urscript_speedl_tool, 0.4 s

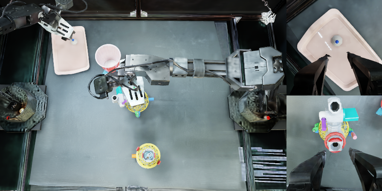R -22 759 230, 0 100 0, -23 0 97, 40. L -311 847 495, 13 97 22, 87 0 -49, 29. Camera 934, 1 96 27, 100 -1 0

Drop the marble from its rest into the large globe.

speedl(in_tool([-0.002, 0.002, 0.006, 0.00, 0.00, 0.00]), a=5) # right
rq_move(85) # right
speedl(in_tool([0.000, 0.000, 0.000, 0.00, 0.00, 0.00]), a=5) # left
rq_move(129) # left
